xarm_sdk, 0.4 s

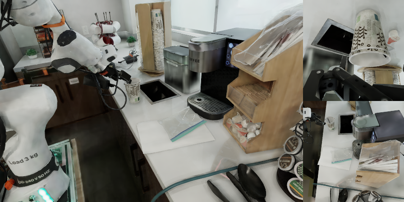R 401 269 148, 58 36 -73, -52 85 0, 84. Camera 206 -541 486, 33 80 -49, 90 -42 -9
arm.set_servo_cartesian([400.9, 269.0, 148.1, -179.9, 43.3, -148.4])
arm.set_gripper_position(850)

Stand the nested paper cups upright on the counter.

finish()
